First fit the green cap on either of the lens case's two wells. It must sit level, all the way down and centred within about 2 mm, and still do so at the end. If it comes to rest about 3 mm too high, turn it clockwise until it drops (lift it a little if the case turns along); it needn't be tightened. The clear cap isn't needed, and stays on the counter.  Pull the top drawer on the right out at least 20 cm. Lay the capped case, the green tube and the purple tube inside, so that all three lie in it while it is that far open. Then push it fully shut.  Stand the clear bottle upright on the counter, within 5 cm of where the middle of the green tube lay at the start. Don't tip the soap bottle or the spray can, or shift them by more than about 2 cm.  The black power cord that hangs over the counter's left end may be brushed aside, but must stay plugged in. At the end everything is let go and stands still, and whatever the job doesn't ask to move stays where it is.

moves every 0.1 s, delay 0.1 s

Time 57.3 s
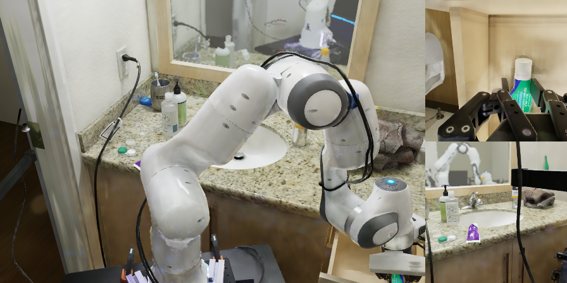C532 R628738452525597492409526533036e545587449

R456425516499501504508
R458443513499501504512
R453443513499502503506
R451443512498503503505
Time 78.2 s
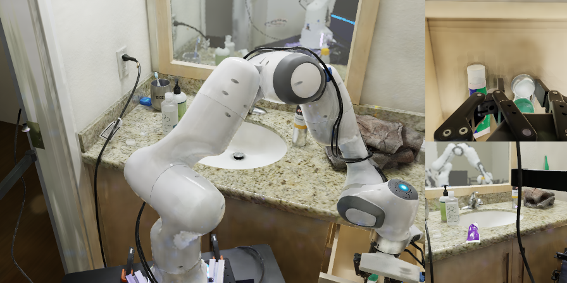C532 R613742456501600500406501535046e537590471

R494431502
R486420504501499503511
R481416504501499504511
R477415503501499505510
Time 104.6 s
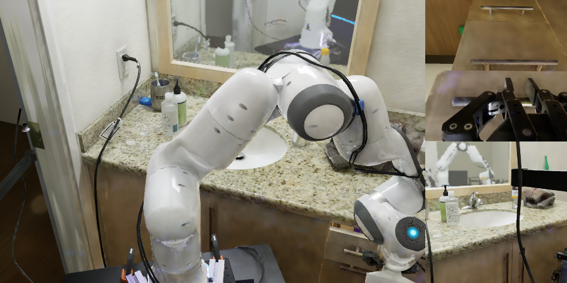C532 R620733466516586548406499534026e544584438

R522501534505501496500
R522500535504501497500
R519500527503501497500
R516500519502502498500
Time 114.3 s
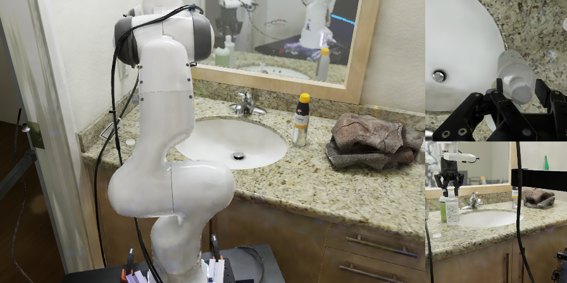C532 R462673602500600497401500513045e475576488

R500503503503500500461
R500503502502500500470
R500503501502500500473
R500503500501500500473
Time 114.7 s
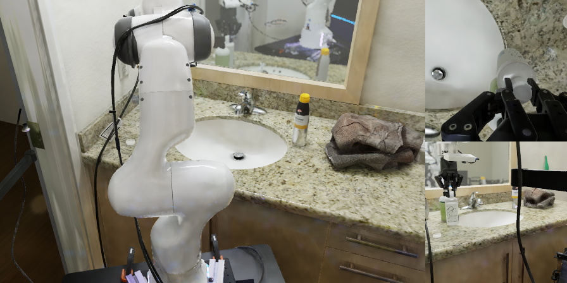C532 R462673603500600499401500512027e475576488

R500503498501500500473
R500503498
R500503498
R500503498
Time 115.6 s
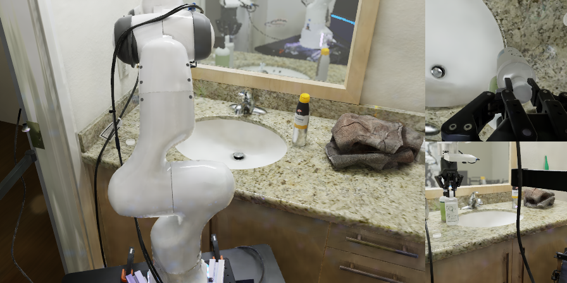C532 R461673604500600501401499512027e475575487

R500451498
R500460498
R500472498
R500480498
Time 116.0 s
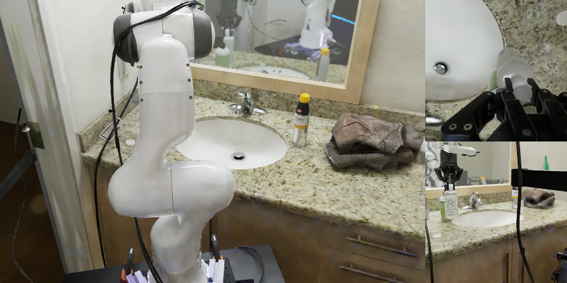C532 R461665604500600502401499512027e475574485

R500483499
R500483499
R500484500
R500488499
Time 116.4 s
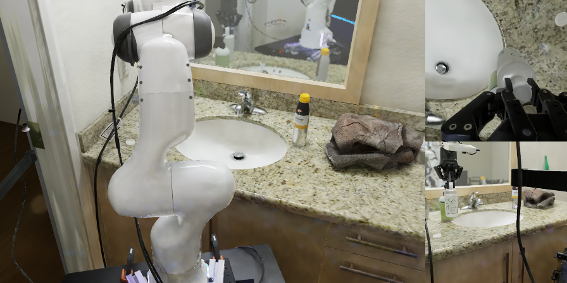C532 R461663604500600502401499512027e475573485

R500494499
hold
hold
R500502500
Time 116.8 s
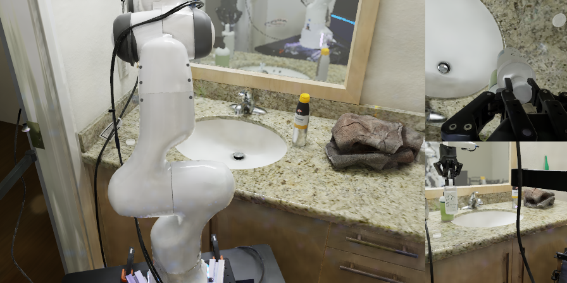C532 R461660604500600500401500512027e475573485

R500502500
R500502500
R500502500
R500502500
R500502500
R500502500
R500502500
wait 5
R512502491
R524503482
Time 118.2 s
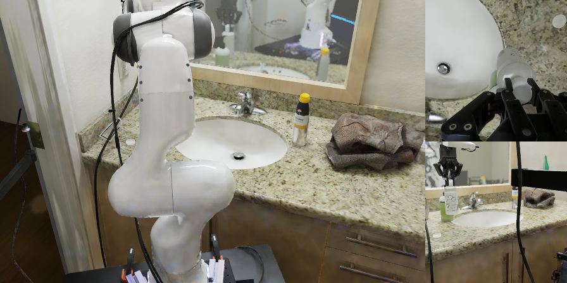C532 R461660603500600500401500512027e475573485

R533503475
R538501469
R539498465502501501490
R537497463502502501490
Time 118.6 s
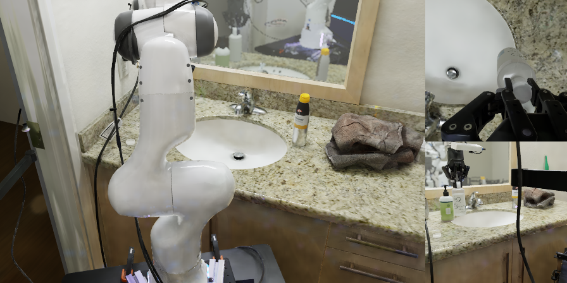C532 R471663598501600498401501513027e477571482

R536497461502503502490
R535497461502503502490
R535498461502503502490
R534498462503503502490
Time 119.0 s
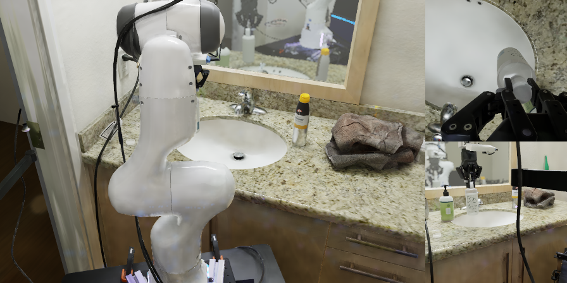C532 R482664591502600498401502515027e480566475

R534498462503503502490
R533497463503503502490
R533497463503503502490
R533496464503503502490
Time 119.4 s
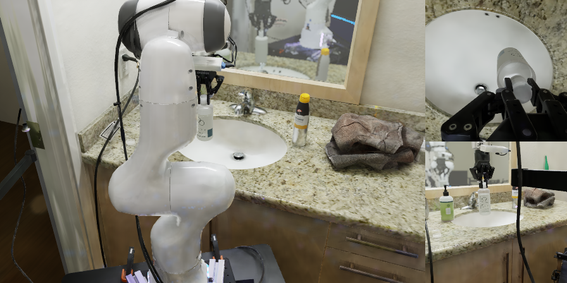C532 R495665580501600497402502519027e483562467

R533496464503503502490
R533496464503503501490
R534496465503503501490
R533496466504503501490
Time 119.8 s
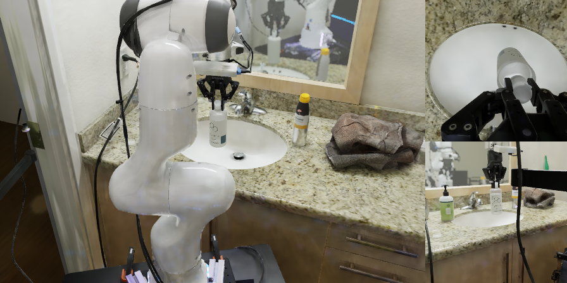C532 R507665570501600497402501522027e485559460

R534496466504503501490
R535496466504503500490
R534496466503503500490
R535496466503503500490
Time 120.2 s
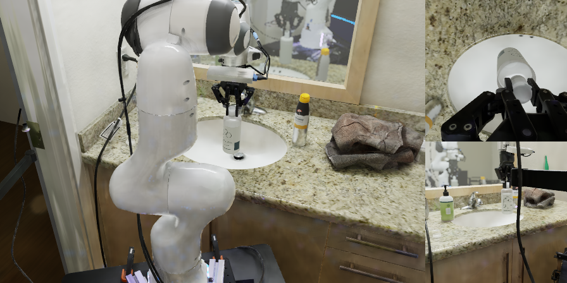C532 R517665562500600497403501525027e487557455

R535496466503503499490
R536496467503502499490
R536496467503502499490
R537496467503502498490
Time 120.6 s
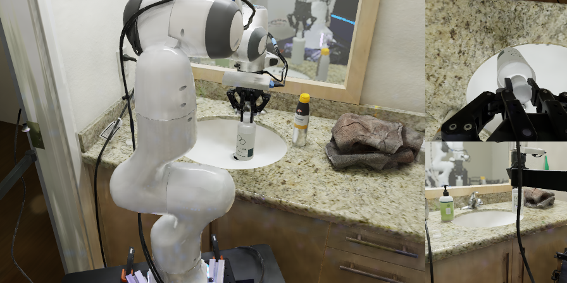C532 R528665553499600497404499529027e488556450

R537496467503502498490
R537496467503502498490
R537496467503503498490
R537496468503503498490
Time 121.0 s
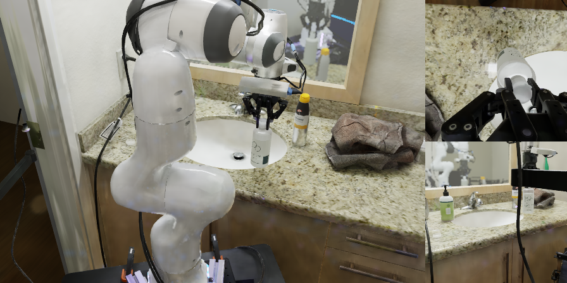C532 R541666542498600498406499533027e490555445

R537496468503502498490
R537496469502502498490
R537496469502502498490
R537497469502502497490
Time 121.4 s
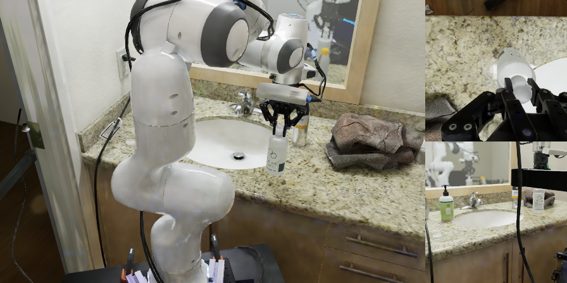C532 R551666534498600498407499536027e491555442

R538499469502501497490
R537499469502500497490
R534503472502500498490
R531507475502499498490
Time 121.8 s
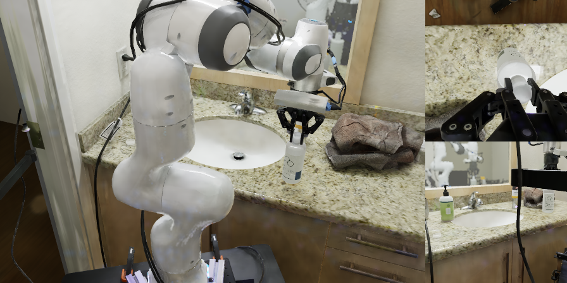C532 R564667524498600498408499538027e493555440

R521518485502499498490
R513527493502499498490
R506524500
R503516504
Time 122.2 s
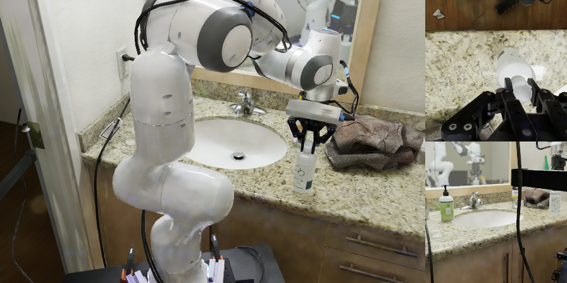C532 R570671518499600499407499538027e494555440

R503507505
R502503505
R502503504502500499529
R502503504502500499529
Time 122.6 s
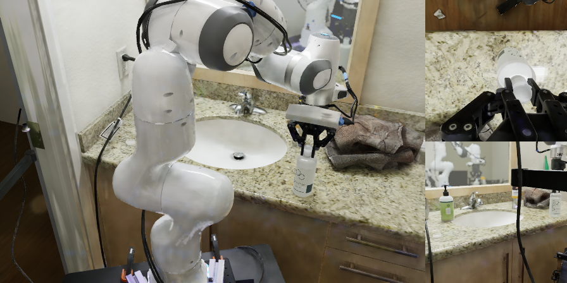C532 R570673518499600498407500537027e494555442

R501503504502500499529
R499503502501500500521
R499503501500500500512
R499502500
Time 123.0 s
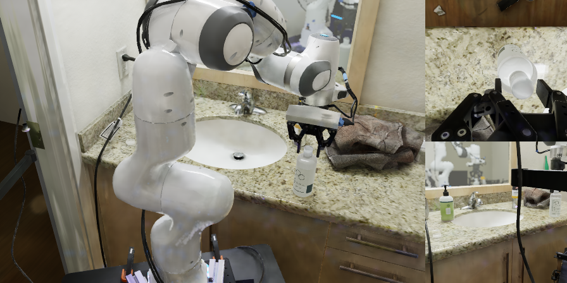C532 R570674519500600500407500537054e495555442

hold
hold
hold
hold
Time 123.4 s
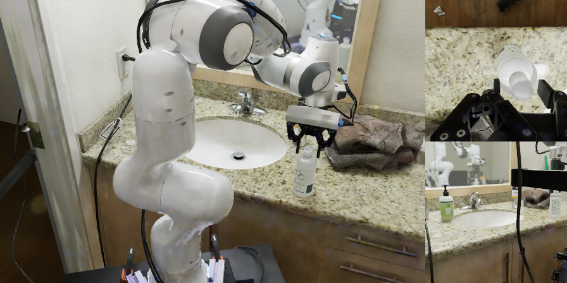C532 R570674519500600500407500537056e494555442

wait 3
R500486500
R500472500
R500453499500500500524
R498437497500501501524
R498440495499501501530
R498449492498501500521
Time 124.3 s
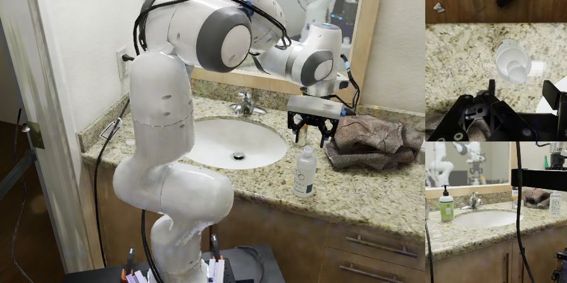C532 R571665521500600502407499537072e493555439

R498468491497501500512
R499483491496501499500
R500491491495501499500
R500494491495501499500
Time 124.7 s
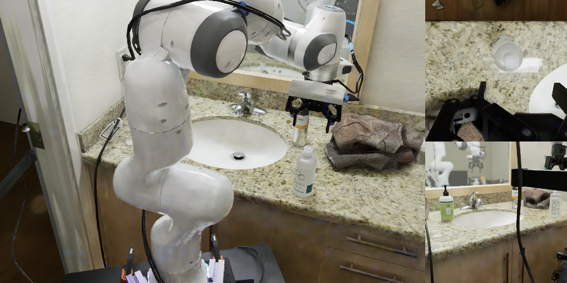C532 R570656521499600504407498536088e491554434

R501494491495502499500
R501494491495502499500
R501494493496501499500
R500495496
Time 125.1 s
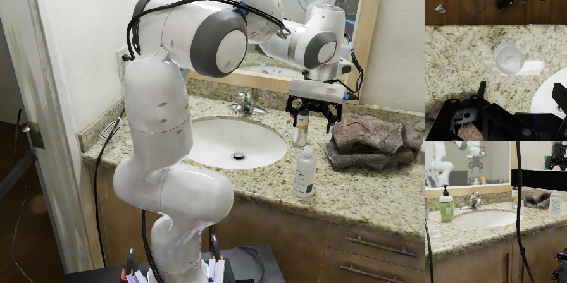C532 R570655519500600501407499537088e491554434

R500496498
R499498500
hold
hold
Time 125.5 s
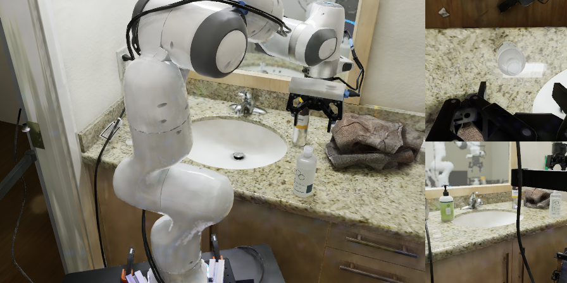C532 R571654519500600500407500537088e491554434

hold
hold
hold
hold
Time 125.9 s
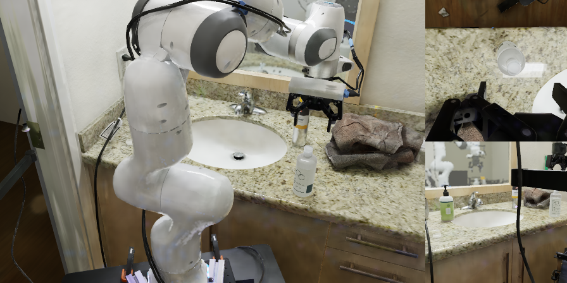C532 R570654519500600500407500537088e491554434

hold
hold
hold
hold
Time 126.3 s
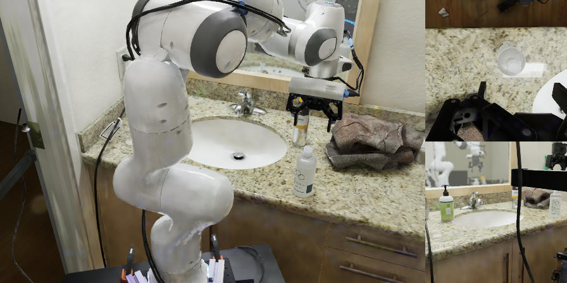C532 R570654519500600500407500537088e491554434

hold
hold
hold
hold
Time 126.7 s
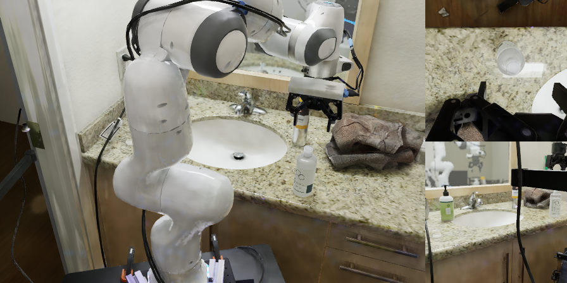C532 R570654519500600500407500537088e491554434

done
